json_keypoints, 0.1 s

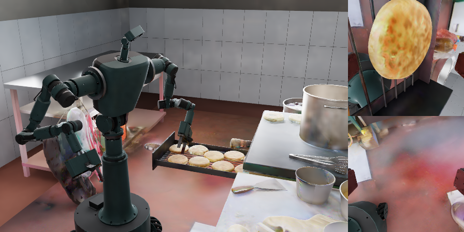R 355 -421 122, 55 0 -84, -3 -100 -1, 86. L 402 198 70, 20 -70 -68, 19 -66 73, 86. Base. Head 20 54. Camera 1457 -1321 950, -55 76 -34, 81 59 0
{"right": {"points": [289.2, -420.6, 222.7, 356.5, -367.9, 123.2, 353.8, -473.8, 121.7]}, "left": {"points": [378.3, 282.7, 151.6, 411.8, 163.5, 108.4, 392.0, 233.1, 30.9]}, "base": [0.0, 0.0, 0.000], "head": [0.349, 0.949]}

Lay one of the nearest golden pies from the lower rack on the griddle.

{"right": {"points": [289.1, -420.5, 222.6, 356.5, -367.9, 123.2, 353.8, -473.8, 121.8]}, "left": {"points": [380.1, 280.0, 146.4, 413.5, 160.7, 103.4, 393.6, 230.1, 25.9]}, "base": [-0.1, 0.0, 0.000], "head": [0.348, 0.949]}
